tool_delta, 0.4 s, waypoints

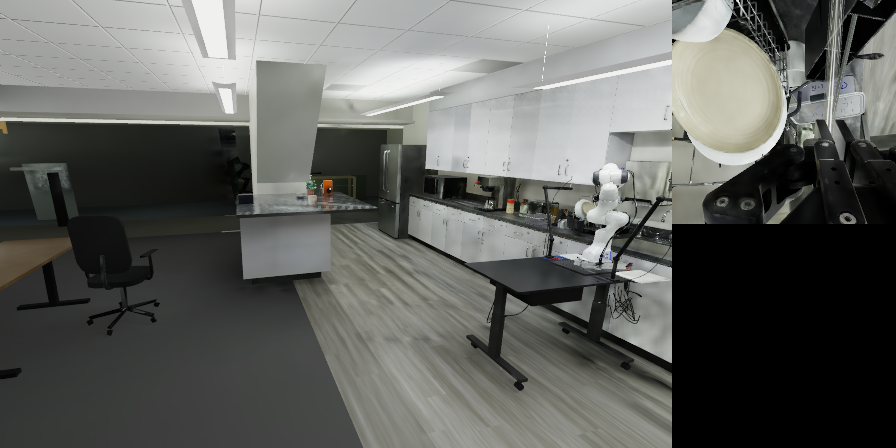R 2340 452 3054, -2 67 74, -100 -5 2, 8. Camera 789, 0 21 98, 100 0 0

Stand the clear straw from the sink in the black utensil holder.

R416538578470458497492
